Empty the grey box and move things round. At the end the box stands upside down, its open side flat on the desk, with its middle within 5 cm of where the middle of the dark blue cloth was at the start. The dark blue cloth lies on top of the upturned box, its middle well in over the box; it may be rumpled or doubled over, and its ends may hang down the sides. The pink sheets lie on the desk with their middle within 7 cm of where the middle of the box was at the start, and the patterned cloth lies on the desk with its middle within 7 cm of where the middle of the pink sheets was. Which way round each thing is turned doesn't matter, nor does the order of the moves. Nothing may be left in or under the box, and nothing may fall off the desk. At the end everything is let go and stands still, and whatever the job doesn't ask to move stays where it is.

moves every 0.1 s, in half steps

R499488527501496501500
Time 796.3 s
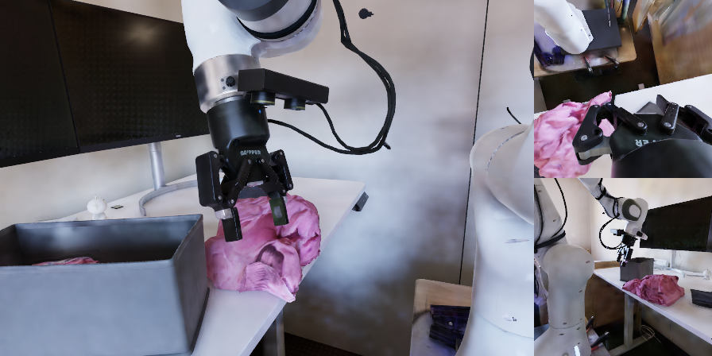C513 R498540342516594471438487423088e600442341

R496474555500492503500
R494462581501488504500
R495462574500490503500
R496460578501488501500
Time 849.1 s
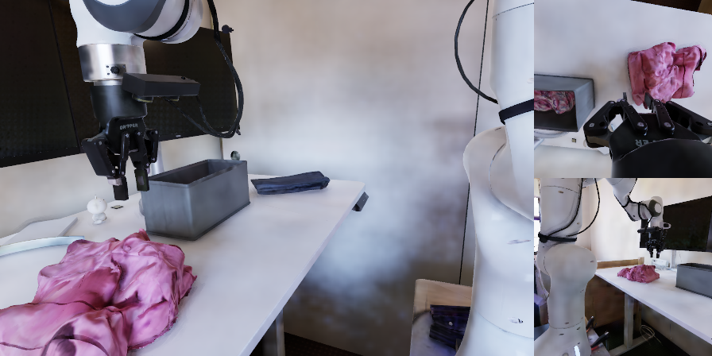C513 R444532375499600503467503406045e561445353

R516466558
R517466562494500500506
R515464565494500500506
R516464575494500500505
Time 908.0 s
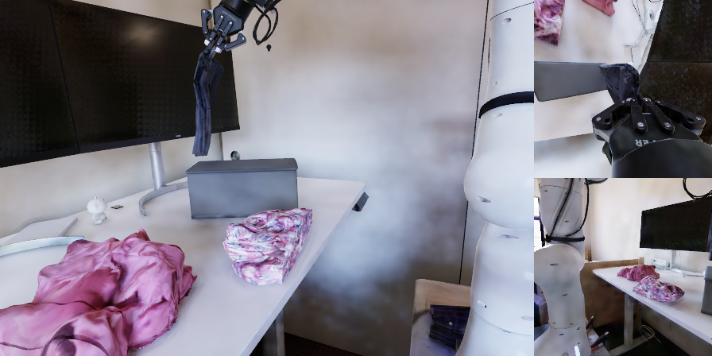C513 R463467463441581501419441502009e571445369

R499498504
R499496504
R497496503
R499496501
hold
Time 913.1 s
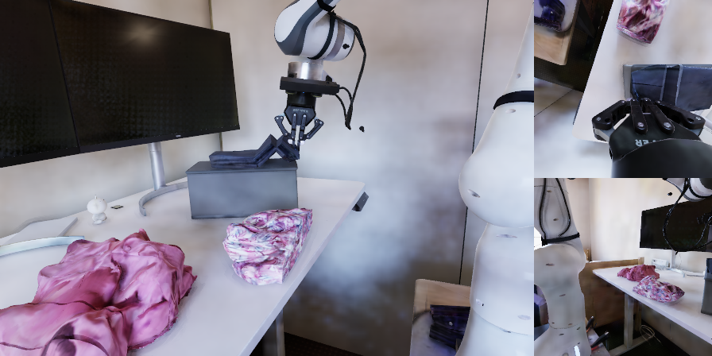C513 R518530460485599500401485505009e583441357

hold
R499502504
R499502504
R499502504
R499502504
R499502504
R499502504
R499502504
R499502504
R497502506
R497500506
R497500506
R497500503
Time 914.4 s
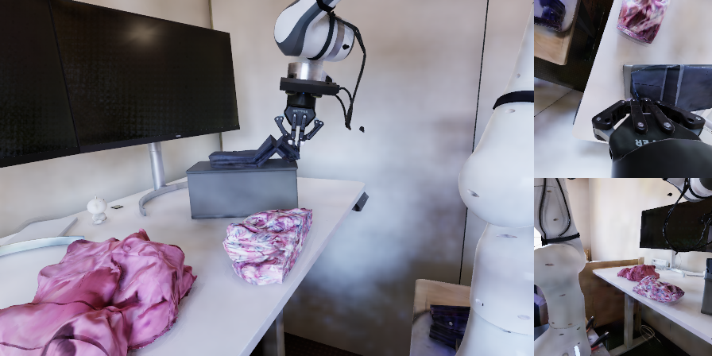C513 R518531461485599500401485505009e583441357

hold
hold
hold
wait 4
R499498499501500499535
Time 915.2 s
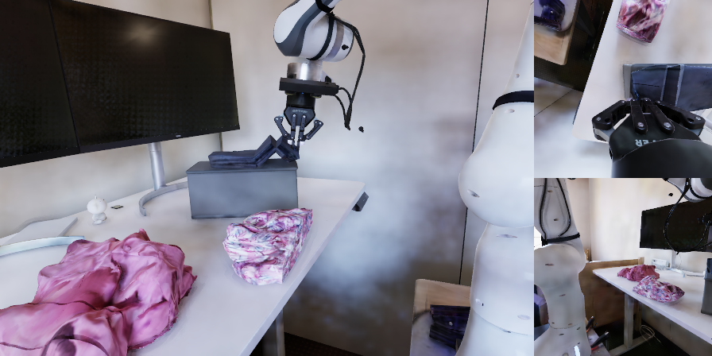C513 R518531461486599500401486505010e583441357

R499498499501500499535
R499498499501500499534
R499498499500502500525
R500498500500502500516
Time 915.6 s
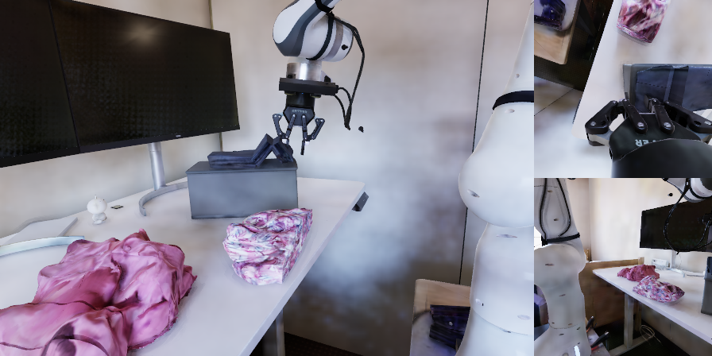C513 R517531461486599501401486505037e583441357

R501498499500502500507
hold
hold
hold
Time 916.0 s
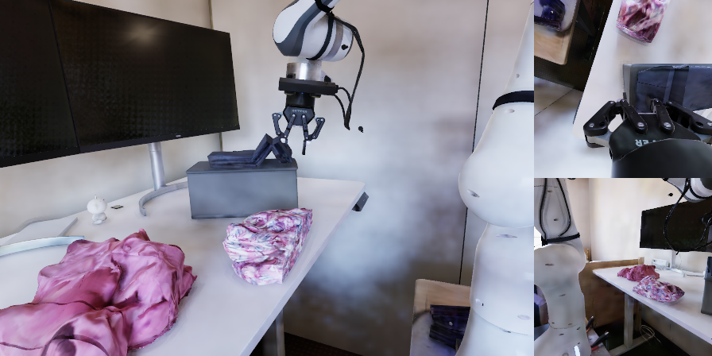C513 R517531461486599501401486505045e583441357

hold
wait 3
R501468499
R503434497
R510408484
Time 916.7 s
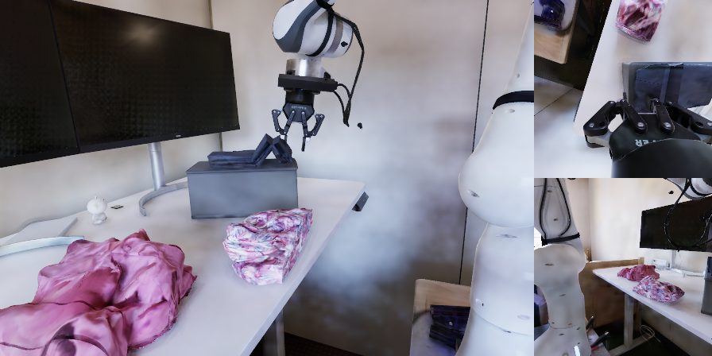C513 R517527462486599502401486506045e583441356

R518394470
R527392456
R533396446
R527430456
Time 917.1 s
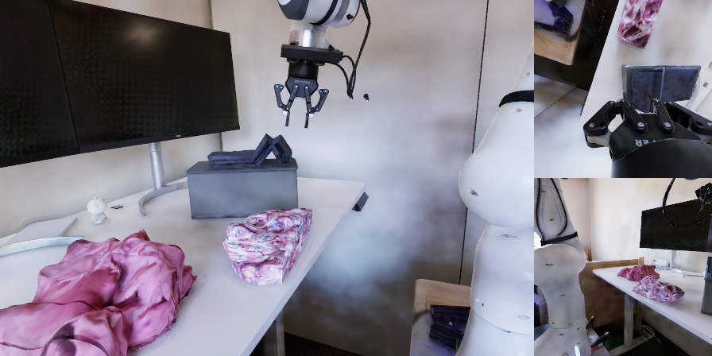C513 R520511458485599502401485506045e587441351

R520462469
R513490482
R508504489
R506508491494498497500
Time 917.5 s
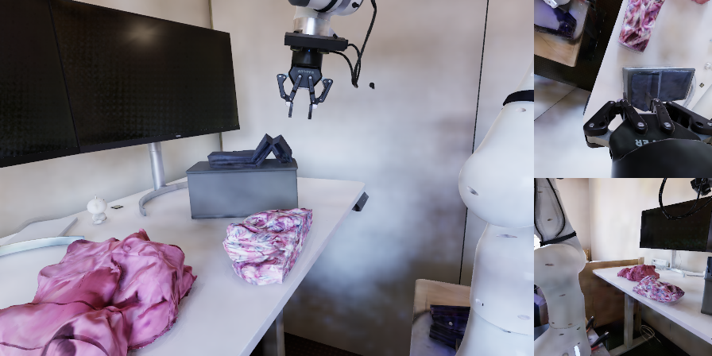C513 R521507455485599503401485506045e589441348

R504508493
R503506497
hold
hold
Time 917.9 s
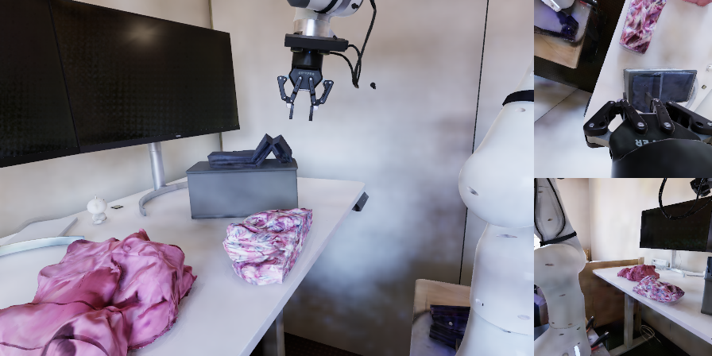C513 R522508454486599501401486506045e589441349

hold
hold
hold
hold
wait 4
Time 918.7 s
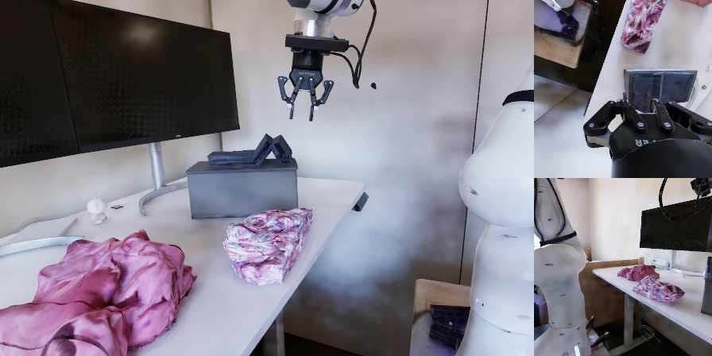C513 R522508454486599500401486505045e589441349

hold
hold
hold
hold
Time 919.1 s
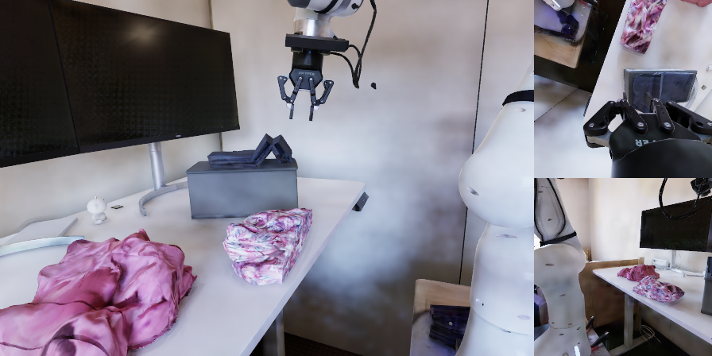C513 R522508455486599501401486505045e589441349

hold
hold
hold
hold
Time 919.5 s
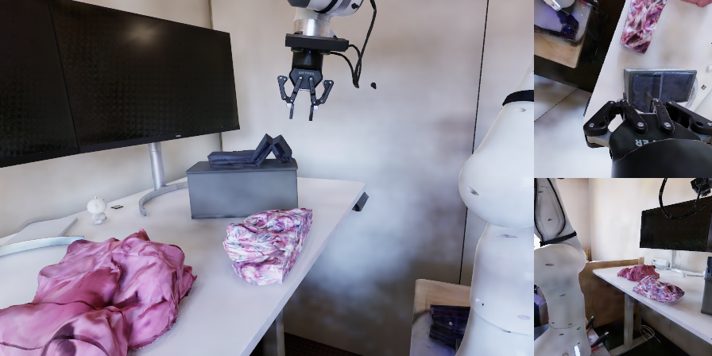C513 R522508455486599501401486505045e589441349

hold
hold
hold
hold
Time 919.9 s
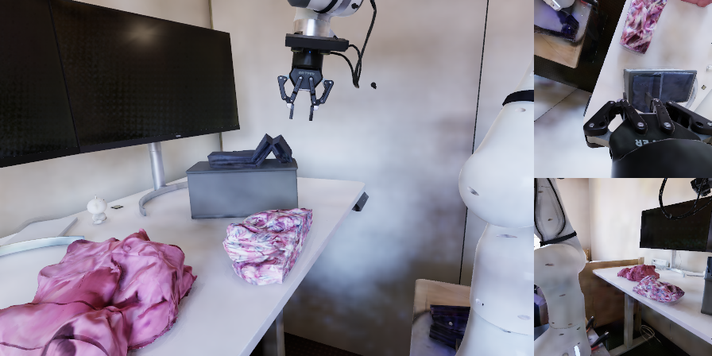C513 R522508455486599501401486505045e589441349

done
